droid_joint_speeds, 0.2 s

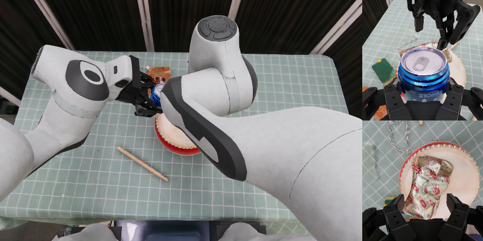R joints 12 -13 7 -143 2 134 104, 434 -98 229, 6 2 -100, -75 66 -3, 69. L joints 2 -13 -16 -147 -66 131 70, 432 22 245, 9 -70 -71, -99 -14 1, 62. Camera 123 -38 854, 36 -1 -93, 0 -100 1

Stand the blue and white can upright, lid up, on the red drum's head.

[0.10, -0.34, -0.14, -0.33, 0.11, 0.04, -0.80, 0.35, -0.24, -0.17, 0.00, -0.36, -1.23, 0.10, 0.55, 0.74]
